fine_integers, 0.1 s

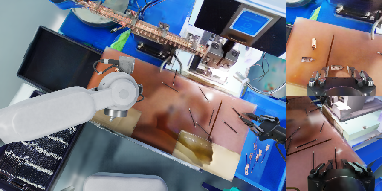R 506 -449 10, 53 49 -69, 69 -73 2, 19. L 589 -32 17, 34 -3 -94, -9 -100 0, 49. Camera 348 -90 771, 27 1 -96, 5 -100 0
50578,-44889,962,-24716,-9913,-10576,1881,58946,-3205,1723,30734,-1440,5444,4913

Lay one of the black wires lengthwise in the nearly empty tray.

50578,-44889,962,-24716,-9913,-10576,1534,58933,-3219,1717,30736,-1427,5448,4948
